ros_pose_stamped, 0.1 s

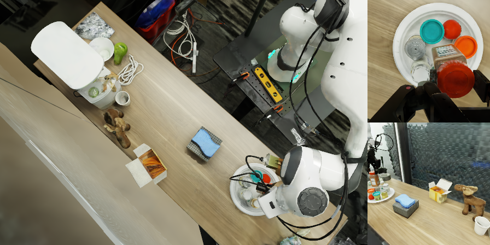R 473 336 195, -4 1 -100, -55 84 3, 43. Camera 677 96 1165, -12 -15 -98, -78 62 0
pose: {position: {x: 0.4735, y: 0.3362, z: 0.1954}, orientation: {x: 0.287, y: -0.958, z: -0.008, w: 0.018}}
gripper: {position: 0.0431}

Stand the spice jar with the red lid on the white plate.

pose: {position: {x: 0.4846, y: 0.3396, z: 0.1947}, orientation: {x: 0.291, y: -0.957, z: -0.003, w: 0.004}}
gripper: {position: 0.0034}
